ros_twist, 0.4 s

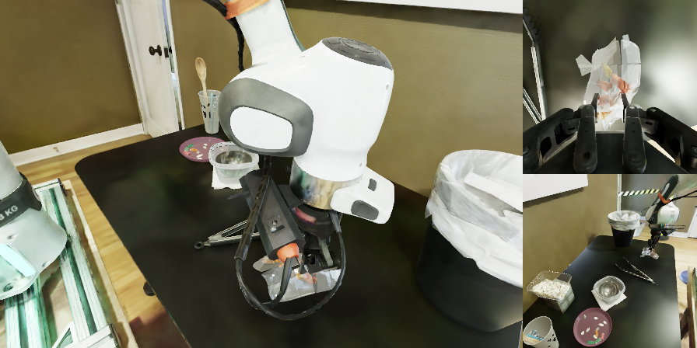R 378 -326 126, 4 6 -100, -39 -92 -7, 31. Camera 120 -488 500, 56 61 -56, 76 -65 6

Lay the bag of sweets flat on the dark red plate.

twist: {linear: {x: 0.061, y: 0.276, z: 0.092}, angular: {x: 0.09, y: -0.02, z: 0.29}}
gripper: {position: 0.000}
